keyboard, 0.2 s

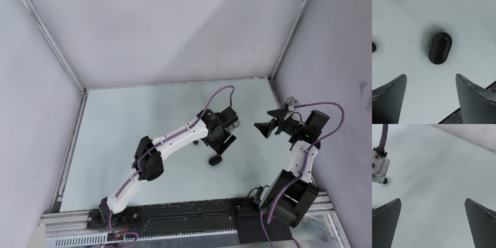R 309 722 511, -67 13 73, 74 0 68, 85. L 113 848 439, 25 95 19, 68 -4 -73, 65. Camera 956, -1 83 56, 100 2 0

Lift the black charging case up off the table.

R> d1 L> d2 f4 s1 e1
